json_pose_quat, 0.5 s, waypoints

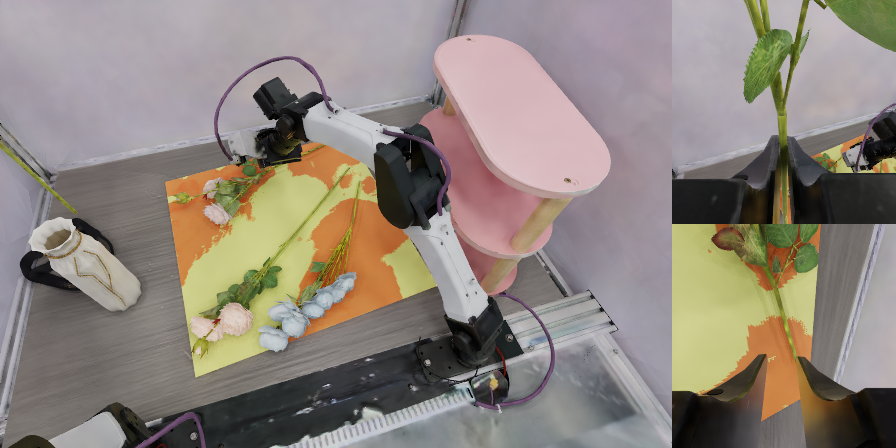R 533 -53 104, 48 32 -81, 85 6 53, 26. L 335 320 535, 92 -35 16, -37 -93 5, 3. Camera -124 -3 736, 55 -15 -82, -28 -96 0
{"right": {"position": [0.533, -0.053, 0.104], "rotation": [0.083, 0.619, 0.723, 0.294], "gripper": 0.026}, "left": {"position": [0.335, 0.320, 0.535], "rotation": [0.158, 0.642, -0.102, 0.744], "gripper": 0.003}}

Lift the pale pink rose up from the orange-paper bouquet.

{"right": {"position": [0.563, -0.093, 0.064], "rotation": [0.130, 0.578, 0.776, 0.216]}, "left": {"position": [0.337, 0.359, 0.531], "rotation": [0.138, 0.657, -0.072, 0.738], "gripper": 0.000}}
